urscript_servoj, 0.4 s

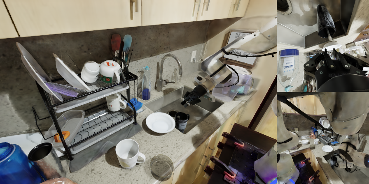R joints -81 32 44 -131 45 134 -127, 479 -143 250, 38 71 -60, -80 57 17, 31. Camera 223 600 790, 57 -64 -52, -75 -66 -2
servoj([-1.4115, 0.5540, 0.7761, -2.2941, 0.7787, 2.3380, -2.2197])
rq_move(165)

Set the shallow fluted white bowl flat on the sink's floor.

servoj([-1.3608, 0.3516, 0.8463, -2.4526, 0.9689, 2.5369, -1.9270])
